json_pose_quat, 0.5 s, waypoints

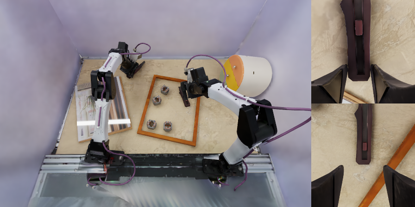R 373 -129 97, 51 19 -84, 36 -93 0, 61. L 561 266 23, 35 -23 -91, -55 -83 -1, 36. Camera -118 30 856, 48 4 -88, 9 -100 0
{"right": {"position": [0.373, -0.129, 0.097], "rotation": [0.050, -0.943, -0.177, -0.277], "gripper": 0.061}, "left": {"position": [0.561, 0.266, 0.023], "rotation": [0.059, 0.935, -0.283, 0.206], "gripper": 0.036}}

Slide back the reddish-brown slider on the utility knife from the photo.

{"right": {"position": [0.369, -0.098, 0.107], "rotation": [0.174, -0.934, -0.123, -0.287], "gripper": 0.072}, "left": {"position": [0.540, 0.251, 0.072], "rotation": [0.059, 0.935, -0.283, 0.208], "gripper": 0.000}}
